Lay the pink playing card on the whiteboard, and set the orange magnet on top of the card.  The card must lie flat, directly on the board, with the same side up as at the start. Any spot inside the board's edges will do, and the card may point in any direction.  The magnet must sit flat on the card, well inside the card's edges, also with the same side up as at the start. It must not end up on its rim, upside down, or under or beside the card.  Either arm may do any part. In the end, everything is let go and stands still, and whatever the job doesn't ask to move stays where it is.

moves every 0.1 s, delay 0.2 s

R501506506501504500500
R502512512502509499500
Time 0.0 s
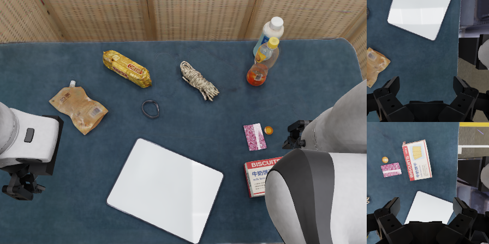C569 R556641279499600499498499400085e555555163 L431642279497600497497497400085e429556163

R503522519501513499500
R503526522500516500500
R504527524500517500500
R504525524500517500500
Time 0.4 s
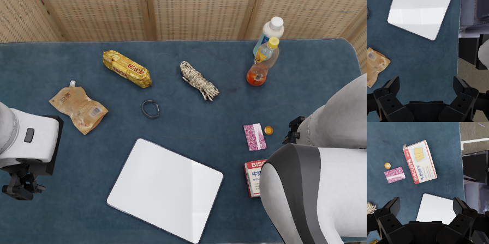C569 R557648285500600501480501402085e554553170 L431642279497600497497497400085e429556163

R503525522500516500495
R503526522500516500495
R504527522500517500500
R502527522500517500500
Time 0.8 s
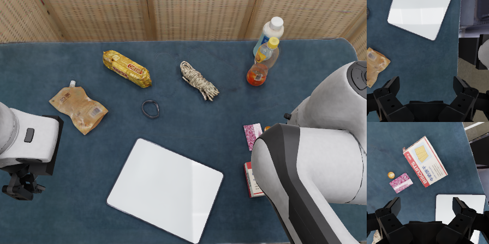C569 R559659294500600501456501410080e553549185 L431642279497600497497497400085e429556163

R502527521500517500500
R503528520500517500500
R503529519500516500500
R503529519500516500500
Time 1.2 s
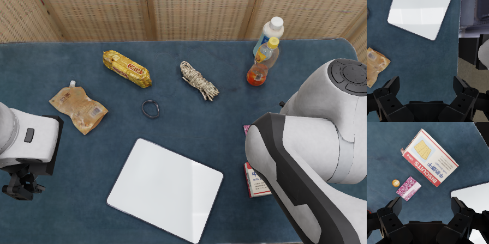C569 R560670302500600501435501424080e553549200 L431642279497600497497497400085e429556163

R503530517500517499495
R503530517500517499495
R503531515500516499500
R502531515500516500500
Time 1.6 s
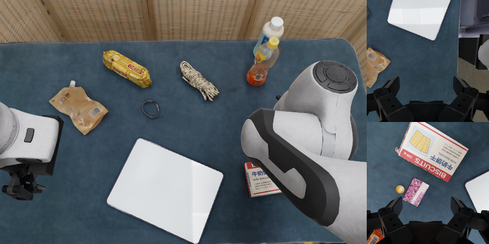C569 R561683309500600501418501443075e555551215 L431642279497600497497497400085e429556163

R503532513500516500500
R502530511500515500500
R502520507500510499500
R500515505500507499500
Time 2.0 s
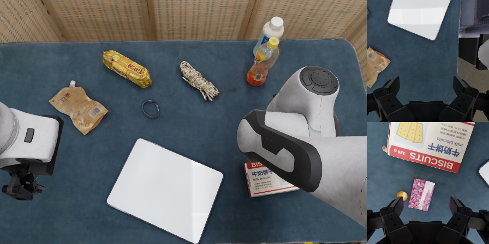C569 R562695314500600500407500464075e558554227 L431642279497600497497497400085e429556163

R500513504500508500500
R501516504500507500500
R501514504500506500500
R500509503500505500500
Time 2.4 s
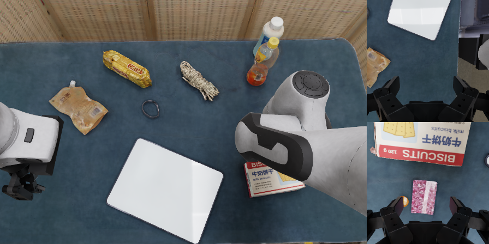C569 R562702315500600500403500475075e558557234 L431642279497600497497497400085e429556163

R500506502
R501507501500502500500
R500507501
R500508502500502500500
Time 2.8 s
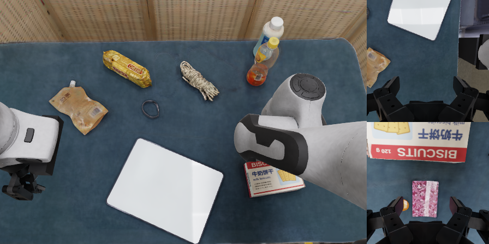C569 R562704316500600500402500480075e559559237 L431642279497600497497497400085e429556163

R500508502500503500500
R500506502
R500503501
hold
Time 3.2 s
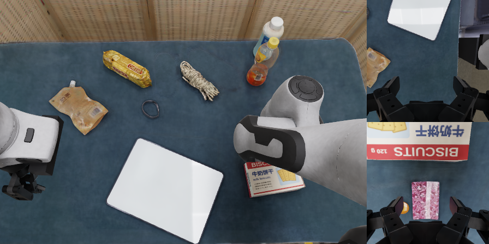C569 R562707316500600500401500483075e559560239 L431642279497600497497497400085e429556163

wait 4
R500504500
R500507500
R500506501
R500505501
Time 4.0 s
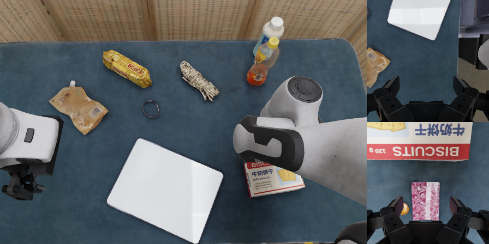C569 R562708316500600500401500483075e559561240 L431642279497600497497497400085e429556163

R501505501
R501505500
R501506500
R500505500
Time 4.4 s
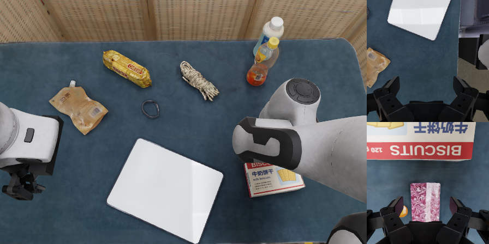C569 R562711316500600500401500483075e559562242 L431642279497600497497497400085e429556163

R500504500
R501505501
R501506501
R501505500
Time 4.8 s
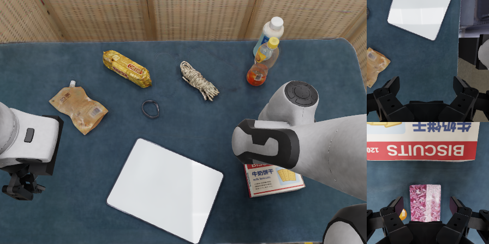C569 R562712316500600500401500483075e559563243 L431642279497600497497497400085e429556163

R500506500
R501505501
R501505500
R501506500
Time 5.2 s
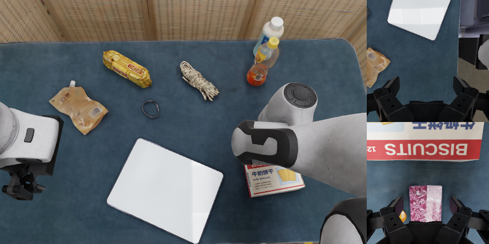C569 R562714316500600500401500483075e559564245 L431642279497600497497497400085e429556163

R500505500
R500504501
R501505501
R501505501
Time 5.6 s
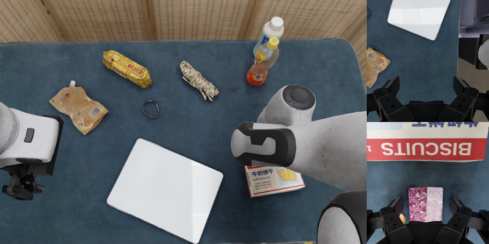C569 R562717316500600500401500483075e559565246 L431642279497600497497497400085e429556163

R500506500
R500506500
R500506501
R500500500
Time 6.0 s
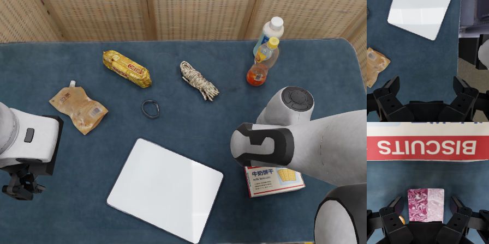C569 R562718316500600500401500483075e560566247 L431642279497600497497497400085e429556163

hold
R500499499
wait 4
R500497499500500500495
R501494500500500500495
R500495500500500500460
R500497500500500500460
R500500499500500500460
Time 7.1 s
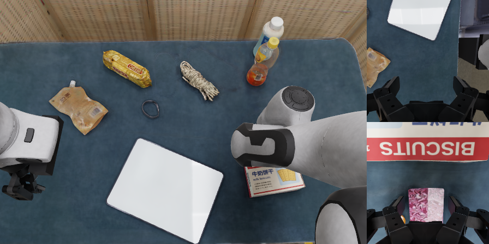C569 R562717316500600500401500483066e559565247 L431642279497600497497497400085e429556163

R500499500500500500460
R500500500500500500460
R500499500500500500460
R500496500500500500460
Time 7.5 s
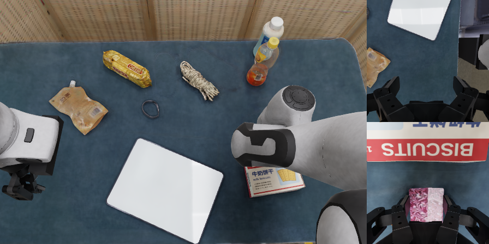C569 R562717316500600500401500483052e559565246 L431642279497600497497497400085e429556163

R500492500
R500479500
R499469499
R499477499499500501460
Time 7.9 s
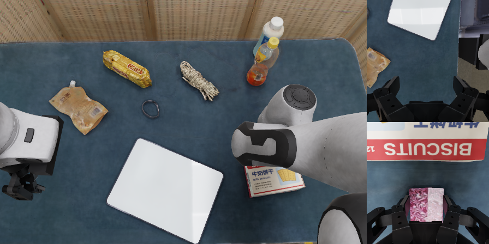C569 R563713316501600500401501483051e559563244 L431642279497600497497497400085e429556163

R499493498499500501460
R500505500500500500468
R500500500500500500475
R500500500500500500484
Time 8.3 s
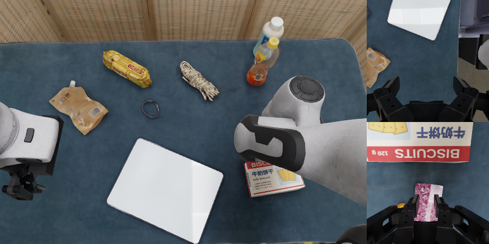C569 R562708316500600500401500483017e559560239 L431642279497600497497497400085e429556163

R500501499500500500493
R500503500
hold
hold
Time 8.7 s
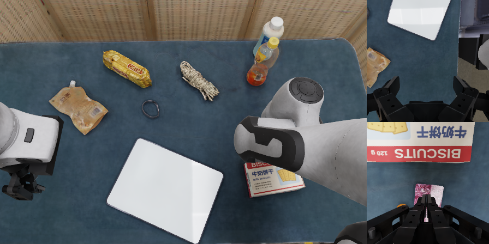C569 R562708316500600500401500483002e559560239 L431642279497600497497497400085e429556163

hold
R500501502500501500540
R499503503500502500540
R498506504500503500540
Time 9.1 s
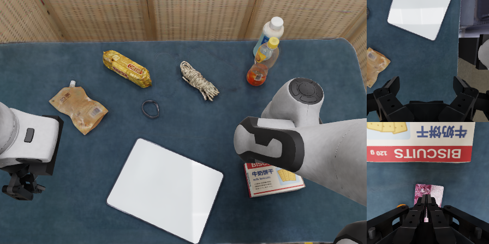C569 R563708316500600500401500483005e559561240 L431642279497600497497497400085e429556163

R497508505500504500540
R498505503500503500540
R498504503500502500540
R498504503500503500533
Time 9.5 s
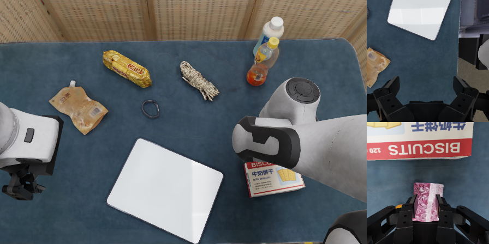C569 R562710317501600500401500487039e558562242 L431642279497600497497497400085e429556163

R497506505500503500525
R498505503500502500516
R499503503500502500508
R499503502500503500500
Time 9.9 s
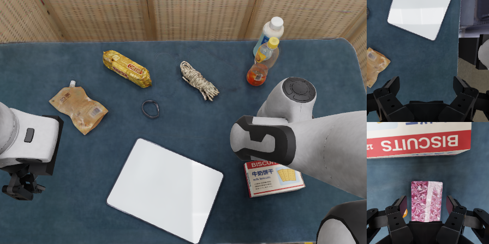C569 R561712319501600500400501491072e558563244 L431642279497600497497497400085e429556163

R499503502
R499502501
hold
hold
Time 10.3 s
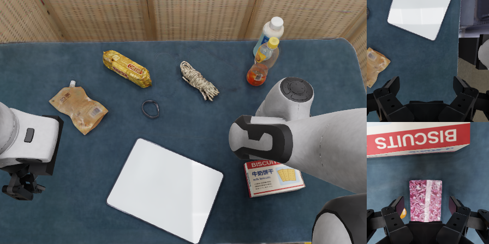C569 R561713319501600500400501493072e558564245 L431642279497600497497497400085e429556163

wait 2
R499503500
R499505501
R498508502
R499509503501501500500
R499508502
R500508501
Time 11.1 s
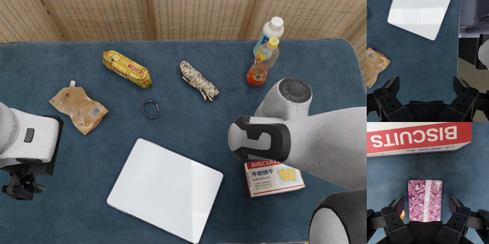C569 R560715320501600500400501494072e558565247 L431642279497600497497497400085e429556163

R500507501
R500507501
R500507501
R500507501
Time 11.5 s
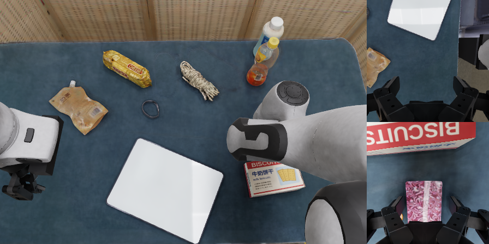C569 R560718320501600500400501494072e558567248 L431642279497600497497497400085e429556163

R500500500
hold
R500499499
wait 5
R501499502
R502498503
R503498504499500500494
R503498503499500500494
R501499502499500500491
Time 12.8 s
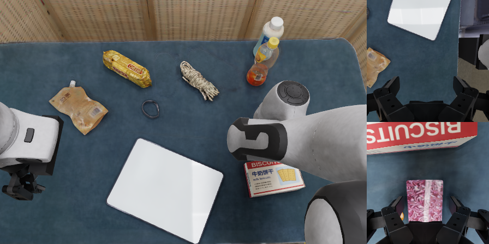C569 R561717320501600500400501494070e558567249 L431642279497600497497497400085e429556163

R500500501500500500495
R500500500500500500460
R500500501500500500460
R500500500500500500460
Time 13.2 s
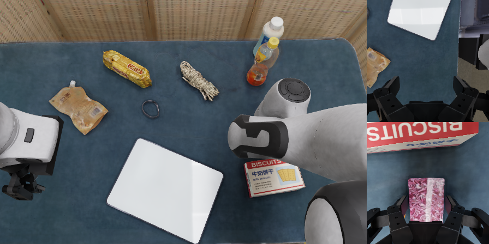C569 R561717321501600500400501494057e558567249 L431642279497600497497497400085e429556163

R500501500500500500460
R500501500500500500460
R500500500500500500460
hold
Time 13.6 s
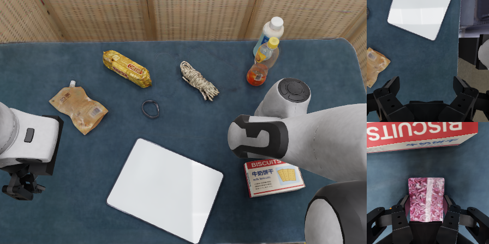C569 R561717321501600500400501494052e558566248 L431642279497600497497497400085e429556163

hold
R500498500
R500495500
R500488500
R500483500
R500478499
R500478498
R500486498
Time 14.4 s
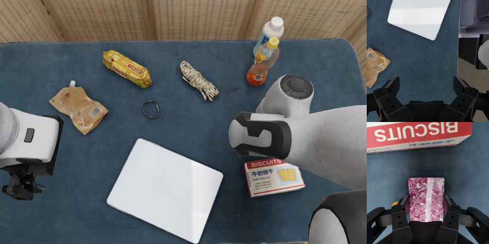C569 R561711321501600500400501494052e557564245 L431642279497600497497497400085e429556163

R500494498
hold
hold
hold
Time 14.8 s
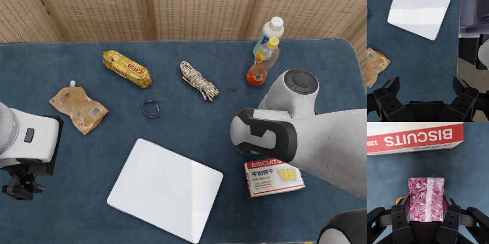C569 R561708321501600500400501494052e557562241 L431642279497600497497497400085e429556163

hold
R496493497500498500490
R491486495
R482481488500496500490
R476482483500495500490
R473488480500495500490
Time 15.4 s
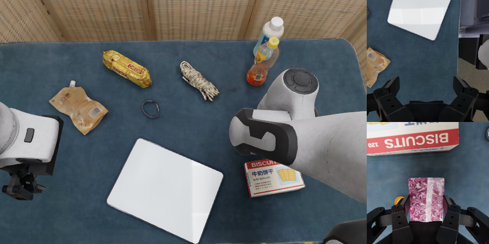C569 R558703319501600500400501491052e556560238 L431642279497600497497497400085e429556163

R473492480499495500490
R473495481500495500490
R472497481500495500490
R472499480500495499490
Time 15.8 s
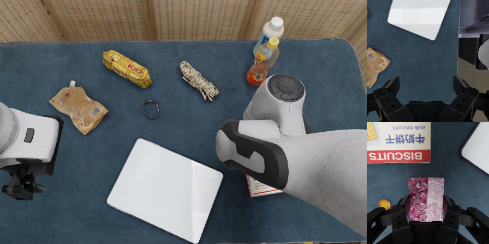C569 R546699311500600500402500483052e553556231 L431642279497600497497497400085e429556163

R472500480500495499490
R472499481500496500490
R473499481500496500490
R472499481500495500490
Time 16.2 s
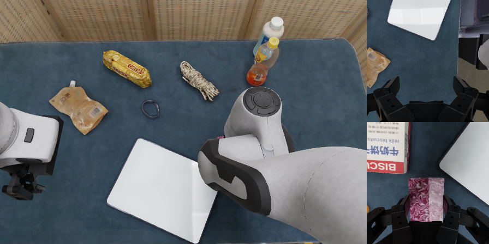C569 R535699303501600500403501475052e550554226 L431642279497600497497497400085e429556163

R471500481501495500490
R472499481501495500490
R473499481500495500490
R472499481500496500490
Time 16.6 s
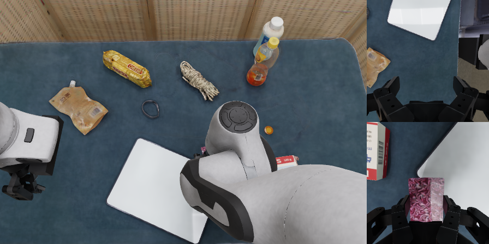C569 R523699295500600500405500468052e548553222 L431642279497600497497497400085e429556163

R472500481500496500490
R472503481500495500490
R473506481500495500490
R476514483500496500490
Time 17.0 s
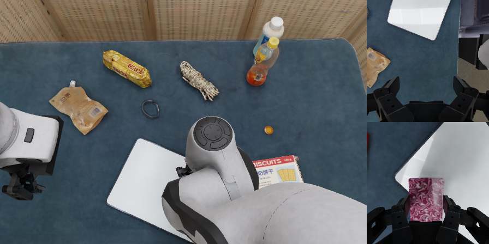C569 R511699287500600500408500461052e545552220 L431642279497600497497497400085e429556163

R480518486500496500490
R488515493
R493513498501498500490
R496513499501497499490
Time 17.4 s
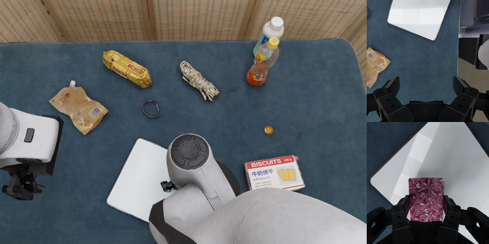C569 R503705281500600499410500456052e542554223 L431642279497600497497497400085e429556163

R496516497
R497513499500498500490
R497508501
R499505500
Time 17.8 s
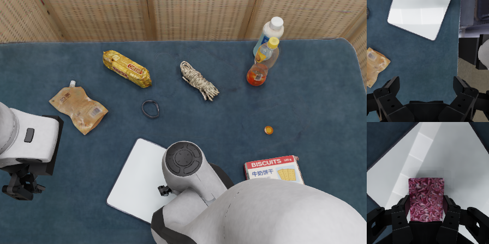C569 R502710280501600500412501453052e540556228 L431642279497600497497497400085e429556163

R499506499
R499507500
R499508500500499500490
R499508501
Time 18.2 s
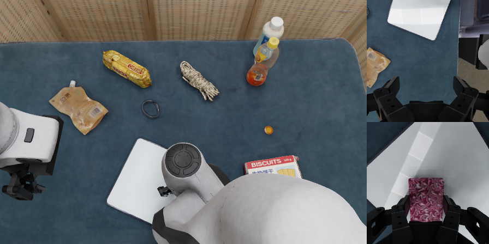C569 R501713280500600500412500452052e539557231 L431642279497600497497497400085e429556163

R500505501
R500503501
hold
hold
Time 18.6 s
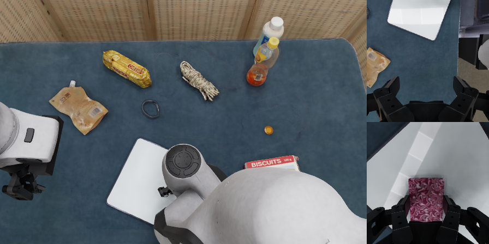C569 R501715280500600500413500451052e538558233 L431642279497600497497497400085e429556163

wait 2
R500500500500500500518
R500500500500500500518
R500499500500500500518
R500498500500500500512
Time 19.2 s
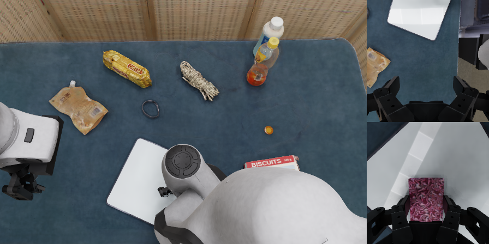C569 R501715280500600500413500451058e538559233 L431642279497600497497497400085e429556163

R500490500
R501482500
R506472502500497499500
R511468504500495500500
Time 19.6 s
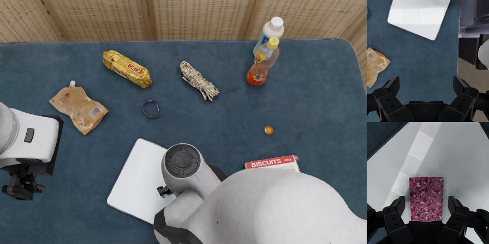C569 R501712281500600501413501452070e540557230 L431642279497600497497497400085e429556163

R519475509499494500500
R525484513499493500500
R529495516499492500494
R529498517500492500494
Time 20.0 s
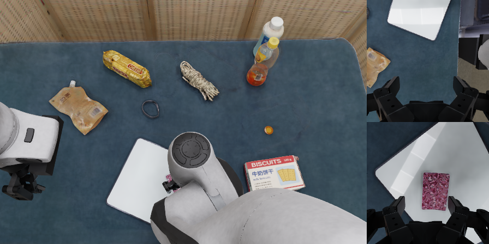C569 R508702285501600500417501444070e544553221 L431642279497600497497497400085e429556163

R529499517499492500491
R528500517499491500500
R529501518499491500495
R529501518500492501500
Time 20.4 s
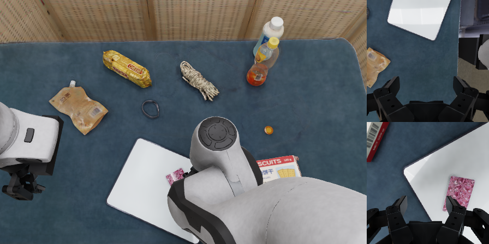C569 R520701292501600500425501434061e547553223 L431642279497600497497497400085e429556163

R528500518500492500500
R528499518500492500500
R528500518499492500495
R529500518499492500495
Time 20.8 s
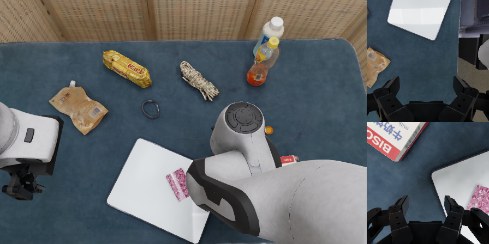C569 R532701300501600501433501426059e550554226 L431642279497600497497497400085e429556163

R529501518500492500494
R528500517500491501500
R528500517500491501500
R529500518499492500500
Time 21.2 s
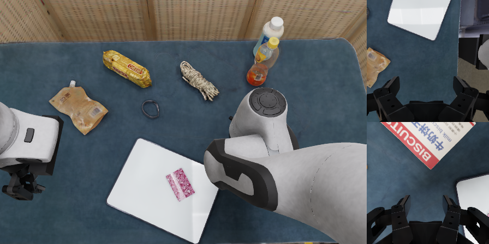C569 R544701308501600501443501418051e553555230 L431642279497600497497497400085e429556163

R528500518499492500500
R527501518499492500500
R528500518500492501500
R529500518500492501500
